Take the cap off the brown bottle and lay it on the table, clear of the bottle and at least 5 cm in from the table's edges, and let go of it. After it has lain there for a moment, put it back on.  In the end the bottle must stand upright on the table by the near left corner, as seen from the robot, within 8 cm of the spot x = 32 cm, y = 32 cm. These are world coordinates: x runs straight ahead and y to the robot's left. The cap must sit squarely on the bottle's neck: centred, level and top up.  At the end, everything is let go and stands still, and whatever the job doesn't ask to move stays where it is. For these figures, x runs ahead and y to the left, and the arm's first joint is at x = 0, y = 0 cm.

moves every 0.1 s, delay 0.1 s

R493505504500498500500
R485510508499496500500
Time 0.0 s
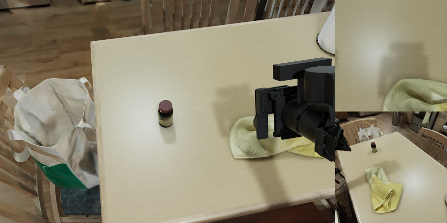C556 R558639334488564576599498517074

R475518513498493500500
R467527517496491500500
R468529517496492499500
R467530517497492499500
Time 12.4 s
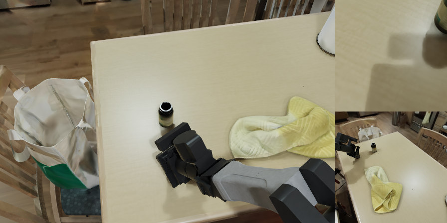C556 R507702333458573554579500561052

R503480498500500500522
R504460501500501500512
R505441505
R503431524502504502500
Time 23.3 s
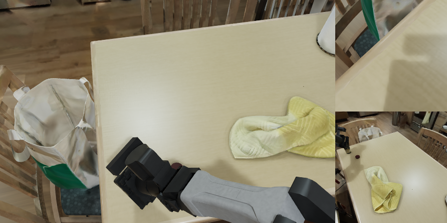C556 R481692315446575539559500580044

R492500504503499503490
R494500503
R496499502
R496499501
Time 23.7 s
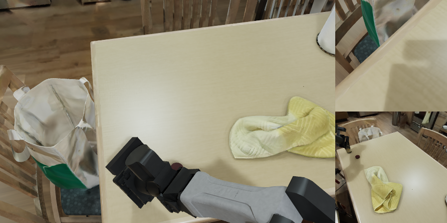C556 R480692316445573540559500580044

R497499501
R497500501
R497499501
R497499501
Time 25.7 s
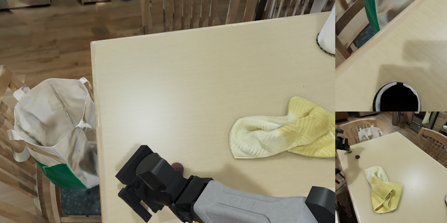C556 R490691308446574539558500581074

R541496498501507502500
R546499505501510502500
R532500505501508502500
R528500508502508502500
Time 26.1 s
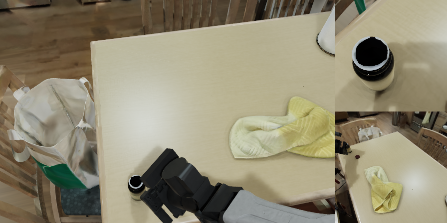C556 R503691308449574544565500576074

R525500512502509502500
R529501513502510502500
R528501514502510501500
R520500510502507502500
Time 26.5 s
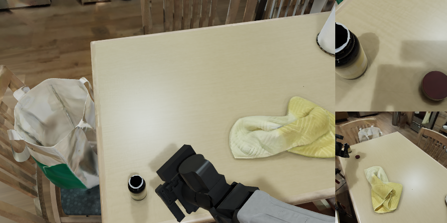C556 R511691311453574548571500570074

R516499508502506502500
R514499507502505502500
R513499506502505501500
R512500505502504501500
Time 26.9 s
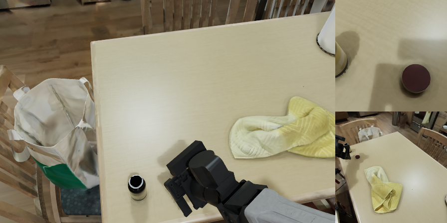C556 R515692314455574550575500566074

R511500504502504501500
R512500504502504501500
R512500505502504502500
R510499504502504502500
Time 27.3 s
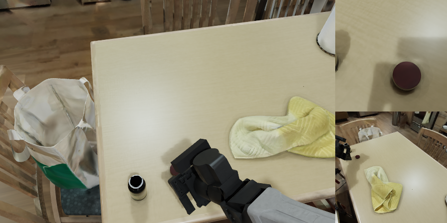C556 R517692315457574552577500564074

R507499502502503501500
R503499501
R503499500
R503499500
R503499500
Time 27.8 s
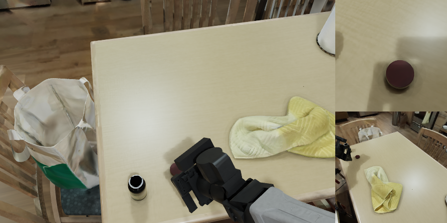C556 R518692315458574552578500563074

R502499500
R501499501
R501499502
hold
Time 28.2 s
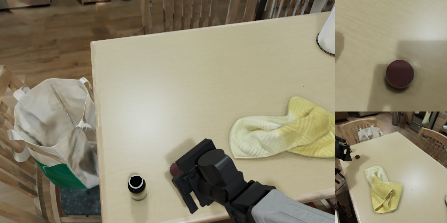C556 R518692315457573553578500563074

hold
hold
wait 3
R495501508500500500494
R489501516500500500494
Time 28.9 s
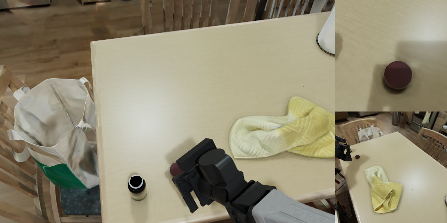C556 R519692316457573554578500562070

R480502529
R473500538500501501500
R475498536
R478501531
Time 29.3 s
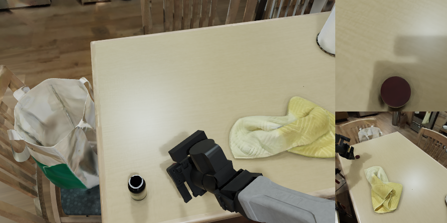C556 R513693325458573554579500561068

R481505526
R483508523
R487506517
R490507511
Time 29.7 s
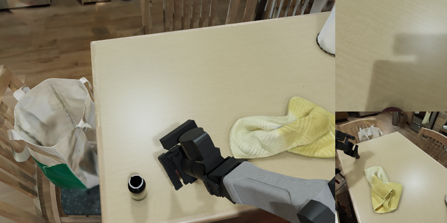C556 R509695331459573554579500561068

R491509508
R492511507
R493512506
R493510505
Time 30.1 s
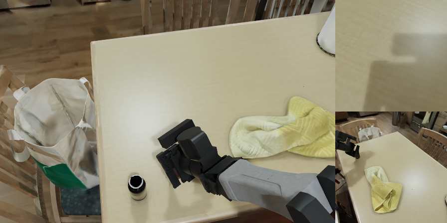C556 R509697332459573554579500561068

R494510505
R495511503
R495513502
R496511501
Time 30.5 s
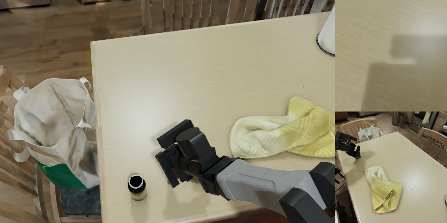C556 R508699333458572555579500561068

R497510500
R498509499
R498509498
R499509498
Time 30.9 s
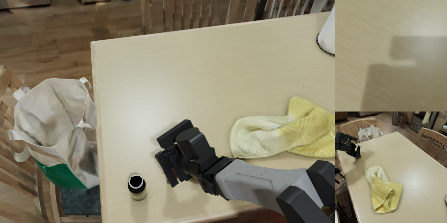C556 R507699334458572556579500561068

R499508498
R499504498
hold
hold
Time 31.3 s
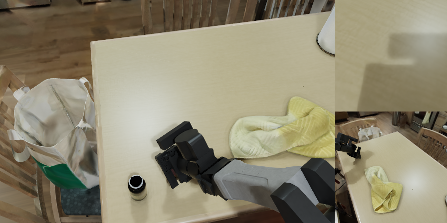C556 R508701333459573555579500561068

hold
R499499500500500500460
R499499500500500500460
R499499500500500500473
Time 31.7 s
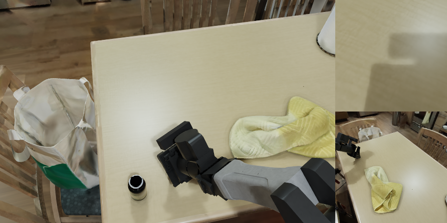C556 R508701333458573554579500561037

R500499501501500500491
R500499501501501500491
R500499501500501500491
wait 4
R501489498
R503478496
R504457488501498500490
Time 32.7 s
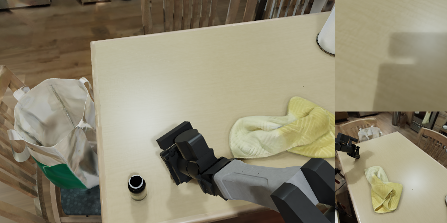C556 R508701332459574553580500560037

R502437482502497501490
R494432469502493501490
R486439455501488500490
R485462448498486498490
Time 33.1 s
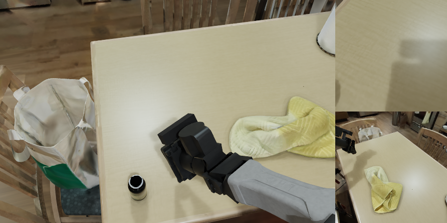C556 R505680327453569555576500565037

R490483450496488495490
R495493460495490495490
R496494468497492496490
R497491477498494498490
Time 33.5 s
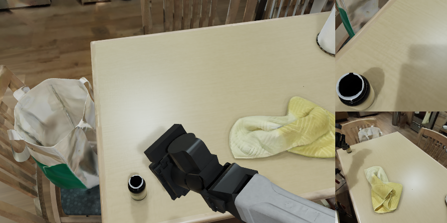C556 R501676314449572547568500574037

R496488481500495499490
R496489484500495500490
R496489486501495500490
R496488488501496501490
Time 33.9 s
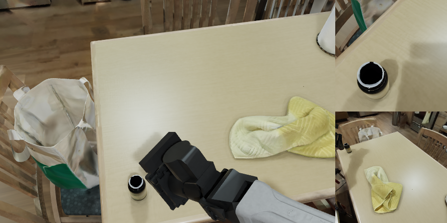C556 R500675309448573543564500577037

R496488489501496501490
R496488489501496501490
R496488489501496501490
R497488491501497501490
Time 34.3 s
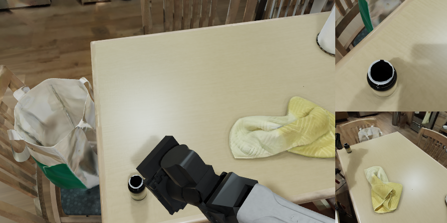C556 R499674306446573542562500579037

R498489494
R499490496
R499491497
R499491497
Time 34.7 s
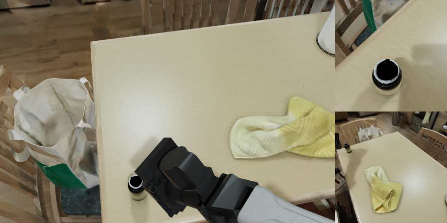C556 R498674305446573541561500579037

R499491497
R499492498
R499495499
hold
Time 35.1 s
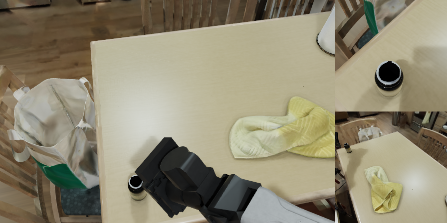C556 R498671305445572542561500580037

hold
hold
hold
hold
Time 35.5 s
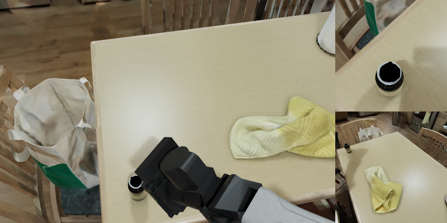C556 R498671304445572542560500580037

R491501506
R483502511
R471503518500499499490
R466507522
R470508519
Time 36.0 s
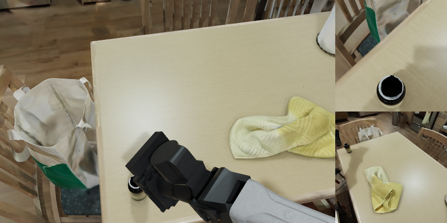C556 R490671309444572541560500580037

R474510517
R478511515
R479512515
R484510511501500501490
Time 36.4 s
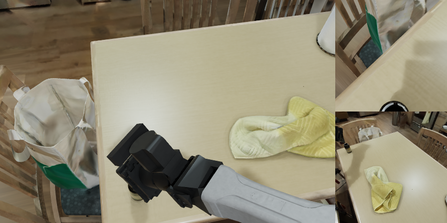C556 R483673313445573540559500581037

R489512508
R492513506
R493515506
R495518505
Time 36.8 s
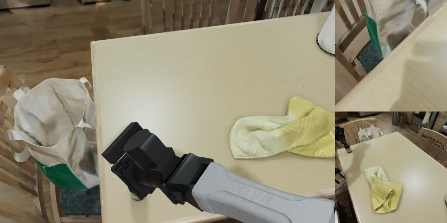C556 R481674315444572541559500581037

R496518503
R499520502
R500522501
R502524500
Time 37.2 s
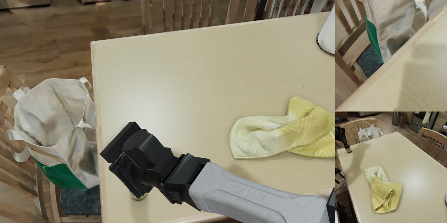C556 R480675316443571541559500581037

R502522499
R502519499
R501516500
R501515500
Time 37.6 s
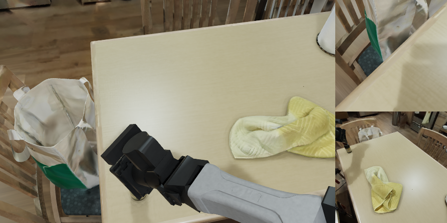C556 R480677316443571541559500581037

R502516499
R503514499
R502509499
R500502500
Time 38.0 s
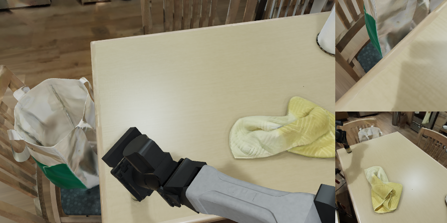C556 R480681316444573540559500581037

hold
R500500500500500500518
R500500500500500500518
R500500500500500500514
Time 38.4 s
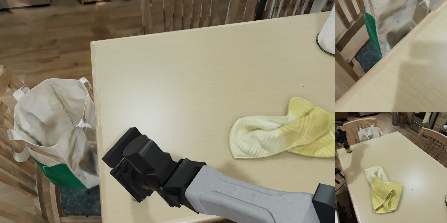C556 R480681316444572541559500581057

hold
hold
hold
hold
R507493496500500499514
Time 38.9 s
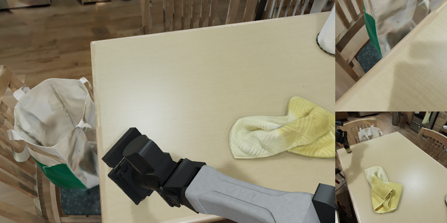C556 R480681316444572541559500581054

R513487491500500499514
R524474483500500499507
R533459476
R533455477
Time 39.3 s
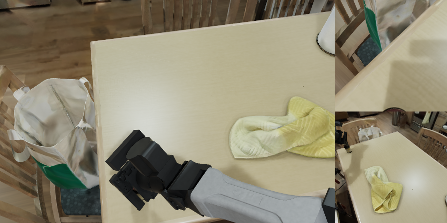C556 R485677312445573540559500581068

R530460479
R522481485
R516497489497500496500
R512505492497500496500
